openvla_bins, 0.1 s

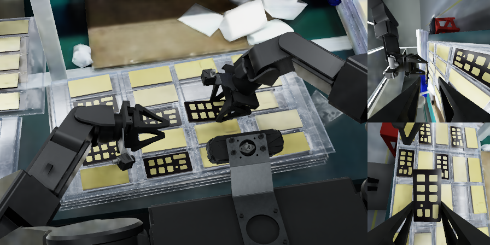R 76 -31 1397, -54 55 63, -22 -82 53, 52. L -47 14 1337, 95 5 30, -26 65 71, 36. Camera 1170, 0 -62 -78

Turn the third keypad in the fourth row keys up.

129 121 135 133 131 126 108 128 128 128 128 128 128 93
